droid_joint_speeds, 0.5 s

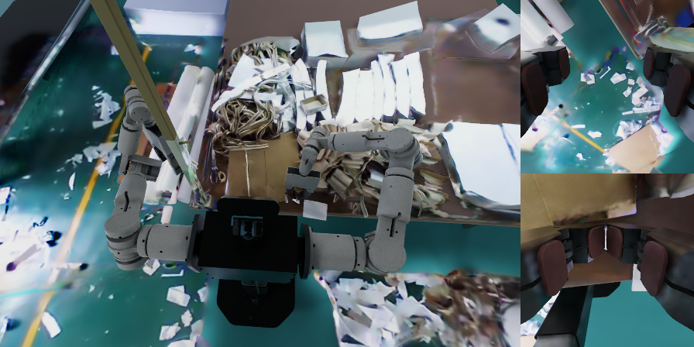R joints 9 76 140 87 -77 53 72, 391 -204 21, 0 0 -100, -14 -99 0, 16. L joints -149 -73 113 -105 -70 149 -23, 436 440 222, -10 -2 -100, -65 -75 8, 102. Camera -199 -45 1393, 46 3 -88, 6 -100 0

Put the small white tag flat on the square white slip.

[-0.01, 0.00, -0.01, 0.01, -0.02, -0.02, 0.02, 0.85, 0.00, 0.00, 0.00, 0.00, 0.00, 0.00, 0.00, 0.00]
